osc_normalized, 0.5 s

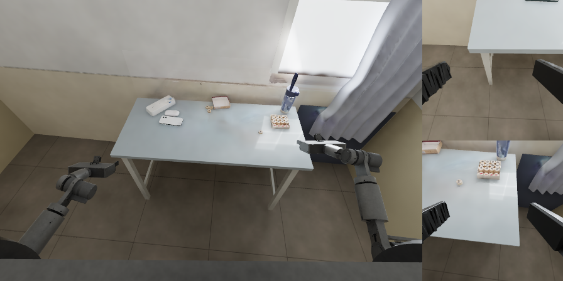R 719 -509 212, 76 1 -65, 2 -100 1, 96. L 629 528 132, 74 -1 -68, -3 -100 -1, 96. Base. Camera 62 -2 1008, 64 -1 -77, 1 -100 1

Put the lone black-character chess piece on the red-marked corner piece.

[0.000, 0.000, 0.000, 0.000, 0.000, 0.000, -1.00, 0.000, 0.000, 0.000, 0.000, 0.000, 0.000, -1.00, 0.148, -0.047, 0.065]
